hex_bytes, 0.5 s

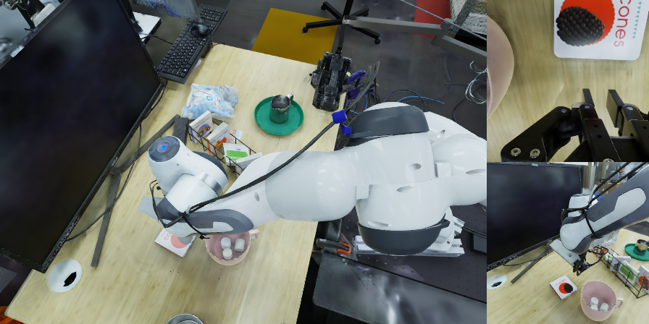R -164 911 388, 0 100 2, -88 -1 47, 22. Camera 972, 0 85 52, 100 0 0

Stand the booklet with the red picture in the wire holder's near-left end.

8008008007EF7F27FAC01
